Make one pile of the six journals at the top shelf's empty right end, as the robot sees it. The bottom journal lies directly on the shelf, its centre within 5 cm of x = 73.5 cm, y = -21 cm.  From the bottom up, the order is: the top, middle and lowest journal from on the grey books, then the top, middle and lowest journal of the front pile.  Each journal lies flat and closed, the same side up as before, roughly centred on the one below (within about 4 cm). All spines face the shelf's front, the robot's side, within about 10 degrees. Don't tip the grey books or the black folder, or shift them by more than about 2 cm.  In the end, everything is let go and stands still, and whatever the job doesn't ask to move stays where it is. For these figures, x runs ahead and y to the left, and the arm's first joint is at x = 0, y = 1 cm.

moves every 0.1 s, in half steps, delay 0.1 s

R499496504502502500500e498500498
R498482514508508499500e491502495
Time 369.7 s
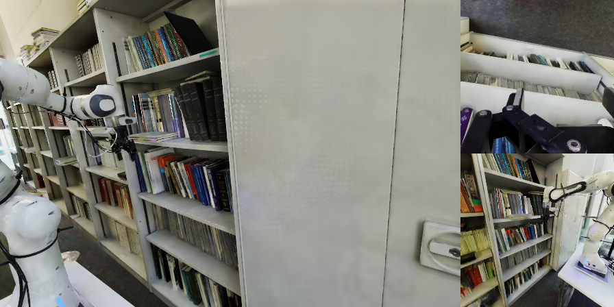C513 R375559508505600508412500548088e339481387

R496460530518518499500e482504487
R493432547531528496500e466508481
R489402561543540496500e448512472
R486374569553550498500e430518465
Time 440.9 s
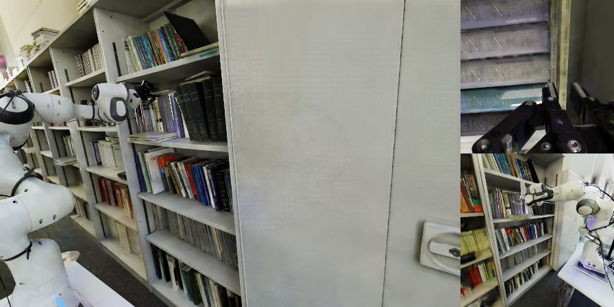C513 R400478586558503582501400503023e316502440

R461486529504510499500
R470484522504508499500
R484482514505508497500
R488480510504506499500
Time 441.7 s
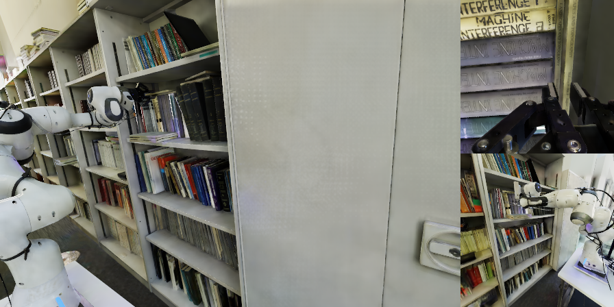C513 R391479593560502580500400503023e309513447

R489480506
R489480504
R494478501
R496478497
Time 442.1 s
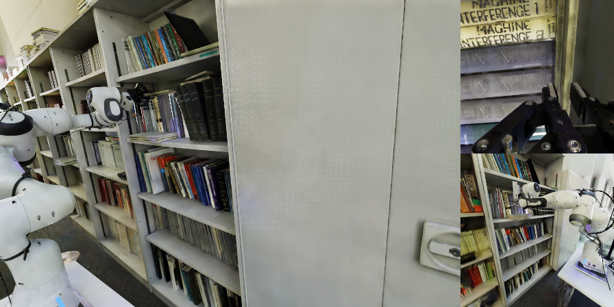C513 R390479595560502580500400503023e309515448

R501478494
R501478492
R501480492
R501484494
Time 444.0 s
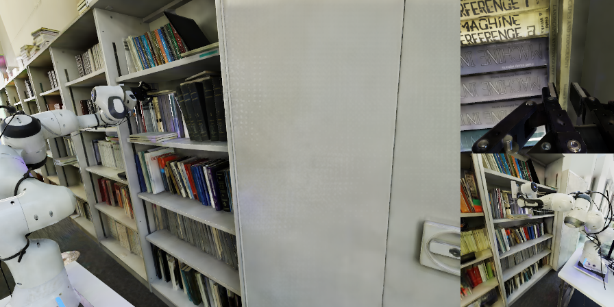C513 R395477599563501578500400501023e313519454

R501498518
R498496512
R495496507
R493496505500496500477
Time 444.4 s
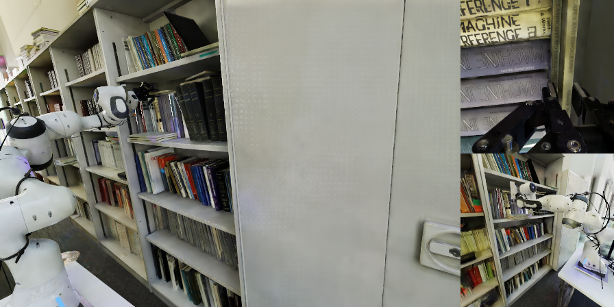C513 R396477600563500577500400501023e315520456

R495498505500496500477
R497498504500496500480
R500498502500498500488
R500498502500498500488
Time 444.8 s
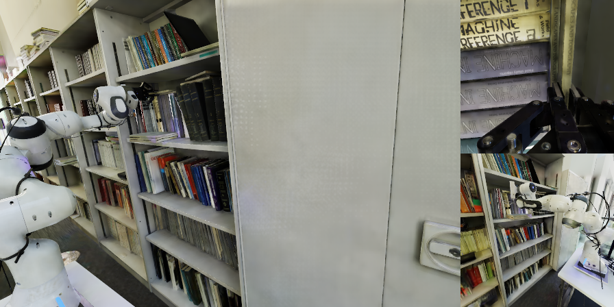C513 R396477601563500578500400501012e315520456

R500498502500498500488
hold
hold
hold
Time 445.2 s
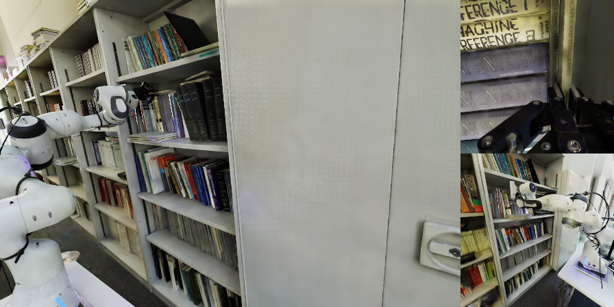C513 R396477601562501578501400500012e315520456

hold
R486494484503500496490
R474488468505500495490
R462488442505500495490
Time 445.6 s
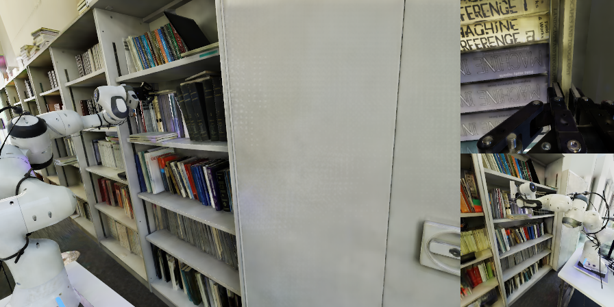C513 R395477601562500578500400500012e314519455

R452486416505500495490
R458486413
R460486399
R464484391
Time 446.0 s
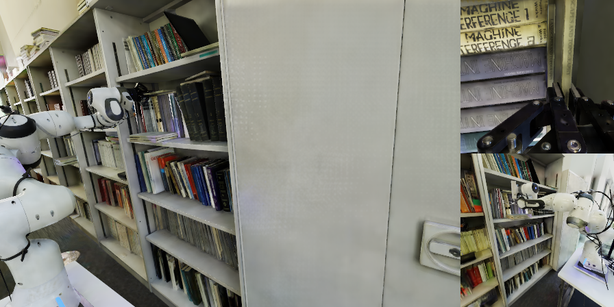C513 R387477594561498580498400499012e307517449

R465484382
R476484399
R475482397
R473482393504504499490
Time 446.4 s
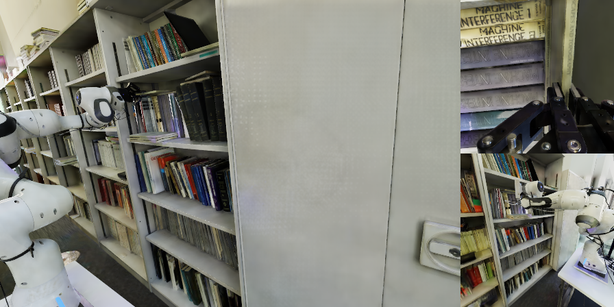C513 R381477584560499580498400500012e299514438

R471480384504504499490
R476480399506504499490
R473478395506504499490
R474476389506504499490
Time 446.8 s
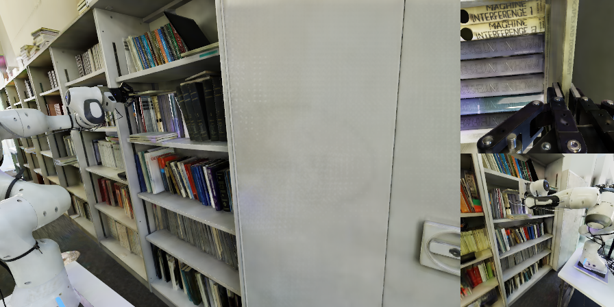C513 R376478574560500580498400501012e293513428

R472472377508506499490
R478468392508506499490
R479464384510506498490
R484462378510506498490
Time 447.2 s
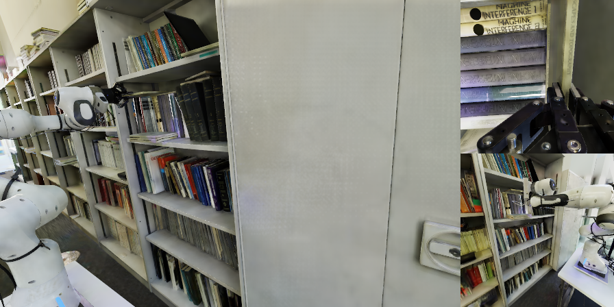C513 R371479564559501580499400502012e289512418

R485460366510508499490
R491460383510508499490
R494458378508506499490
R499458372508506501490
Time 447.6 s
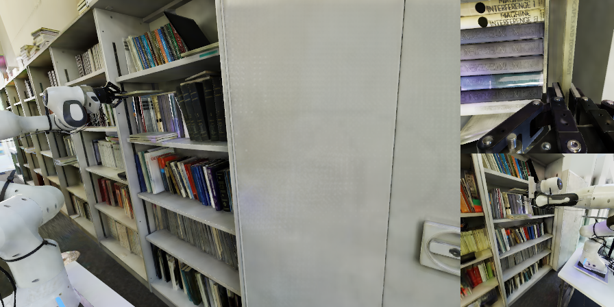C513 R368478553560500580498400502012e285513408

R502456361508506501490
R504460379508506503490
R512460376510506503490
R525462374510506503490
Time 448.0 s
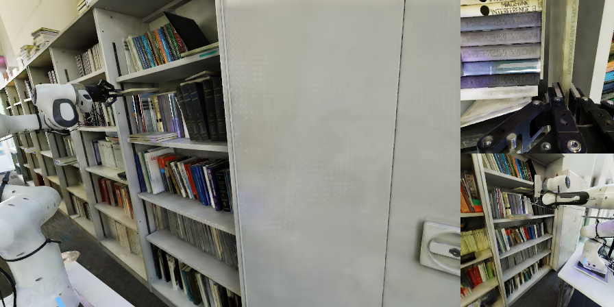C513 R368476541560501580497400503012e283514398

R534460366510506503490
R529462383510504503490
R539464387510502503490
R551466390510502503490
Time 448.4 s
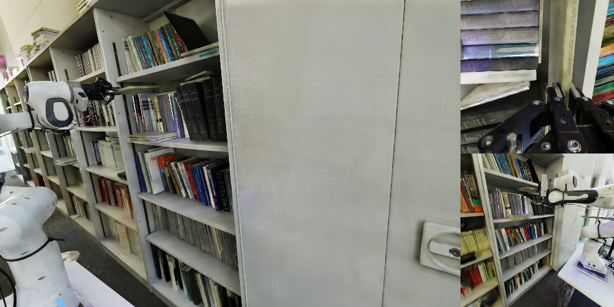C513 R372475530561501579497400503012e284514390

R565464386510502503490
R557464403512502504490
R560466408512500504490
R566466413512500504490
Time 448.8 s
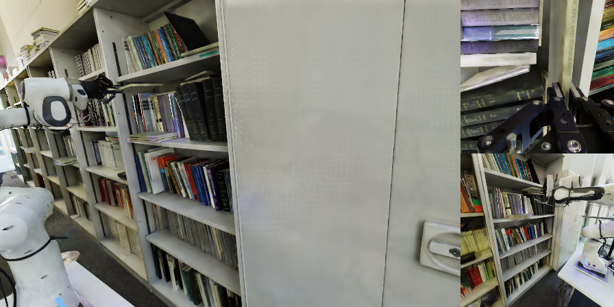C513 R380473520562501578497400504012e287511382

R576466408512500504490
R562468420511500506490
R567468419511498506490
R567468417512498504490
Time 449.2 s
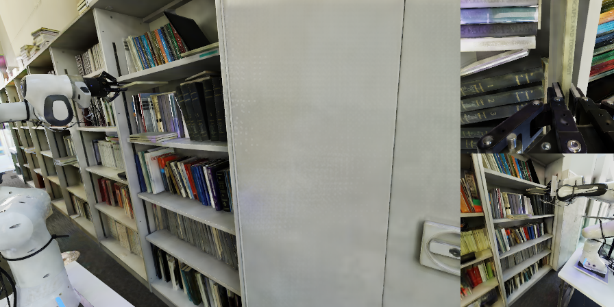C513 R389472512562502578498400504012e292507376

R576468410512498504490
R562472422512500504490
R564474423510500503490
R566474421510500501490
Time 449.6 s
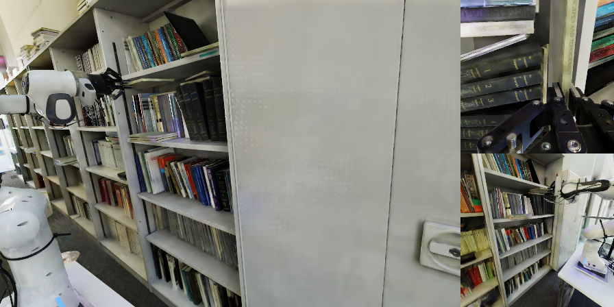C513 R398471505562502578498400504012e298503370

R576472412510500501490
R562474422512500504490
R564478423512498504490
R566478421510498503490
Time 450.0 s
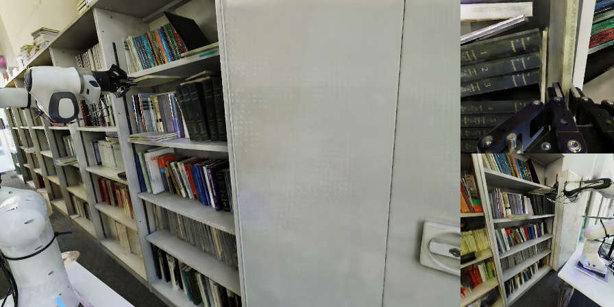C513 R408469497562501578497400504012e305500365

R573478414510500503490
R562480424510500503490
R564480425510500503490
R564482423510498503490
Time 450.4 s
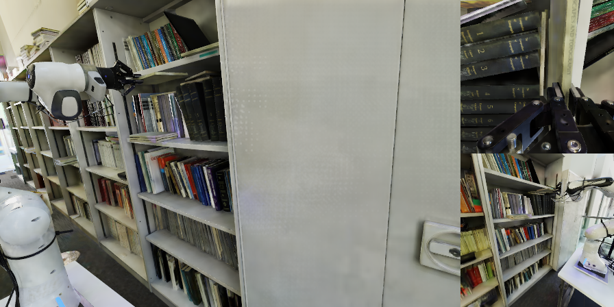C513 R417468489563501578497400504012e311499359

R573482416511498506490
R559484428511498506490
R561484428511498506490
R561484426509498505490
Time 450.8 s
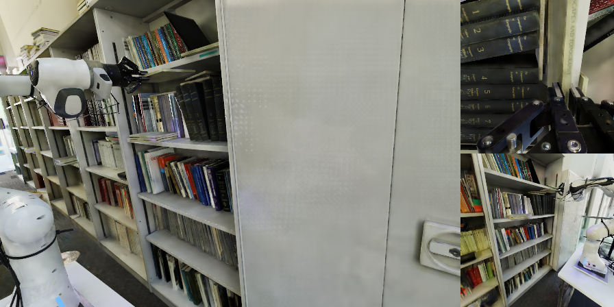C513 R426467481563501578497400503012e316499355

R571480418509498505490
R557480430509496505490
R557472430509494505490
R557466432509492505490
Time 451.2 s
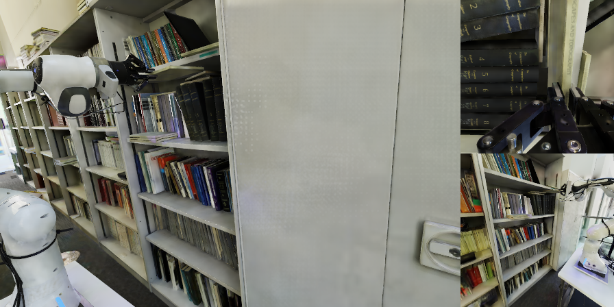C513 R436466473565500576496400503012e321499352

R564460425509492507490
R572434422509492507490
R577412420509492507490
R571382432509494507490
